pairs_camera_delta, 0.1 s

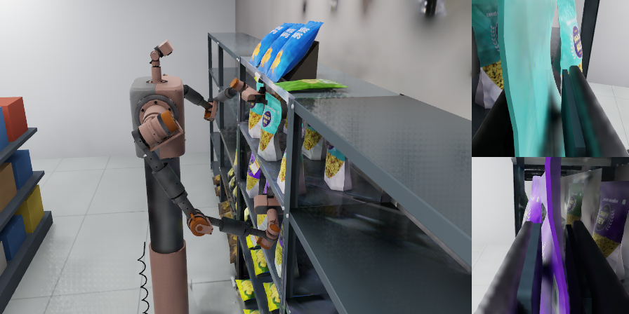R 153 150 1915, 0 -49 87, 100 -2 -1, 10. L 145 -251 1894, 30 33 -90, -95 4 -31, 11. Camera 654, 0 -94 -34

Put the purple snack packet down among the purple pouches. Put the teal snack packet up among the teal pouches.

R: position x=-2 y=+2 z=+1 rotation rx=+0.0 ry=-0.4 rz=+0.0 grip=-10 | L: position x=+2 y=+2 z=+1 rotation rx=-0.2 ry=-0.2 rz=-0.1 grip=-11
